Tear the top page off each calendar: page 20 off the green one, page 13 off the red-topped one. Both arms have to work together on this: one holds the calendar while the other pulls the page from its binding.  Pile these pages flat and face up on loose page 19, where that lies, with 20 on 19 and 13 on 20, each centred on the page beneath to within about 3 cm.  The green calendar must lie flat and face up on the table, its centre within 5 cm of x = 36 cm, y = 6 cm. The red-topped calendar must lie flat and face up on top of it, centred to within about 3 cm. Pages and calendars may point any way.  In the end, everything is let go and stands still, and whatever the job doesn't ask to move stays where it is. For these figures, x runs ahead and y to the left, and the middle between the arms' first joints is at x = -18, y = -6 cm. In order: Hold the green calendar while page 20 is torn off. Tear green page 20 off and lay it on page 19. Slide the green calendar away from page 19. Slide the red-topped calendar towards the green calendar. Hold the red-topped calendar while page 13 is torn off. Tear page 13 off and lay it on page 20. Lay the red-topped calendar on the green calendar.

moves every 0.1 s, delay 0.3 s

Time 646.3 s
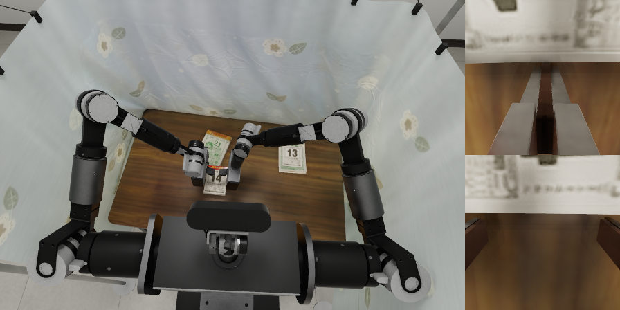C563 R498786367487599502511500599070e573658355 L468786370499600500488500401000e412650363

R497500510500502500500e503508505 L498500512500502500500
R497500509499502501500 L499500511
R497500511500502501500 L499500513500502500500
R497500510500502500500 L499500512
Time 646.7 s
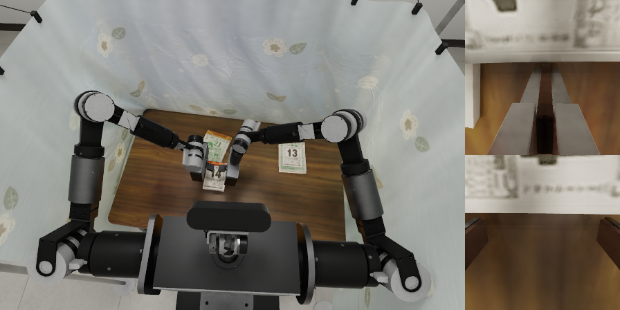C563 R497786371487599502514499599070e573661356 L468786375500600500485500401000e408654366

R497500509500502500500 L499500511499502500500
R497500511500502500500 L498500512499503500500
R498500510500502500500 L499500511
R497500509500502500500 L499500511500502499500
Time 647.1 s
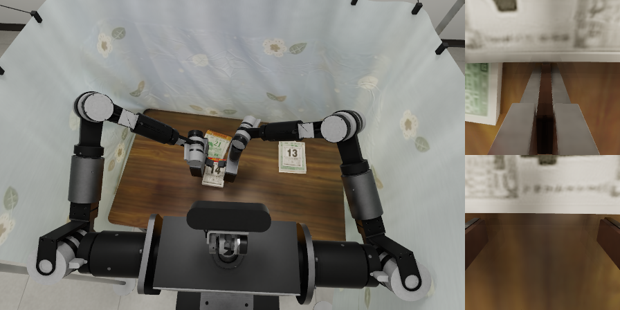C563 R496786375487599502517500598070e573663357 L467786380499600499482499402000e406656368

R497500510500503500500 L498500513
R497500510 L498500512500502500500
R497500510500502500500 L499500511
R497500511500502500500 L499500512500502500500
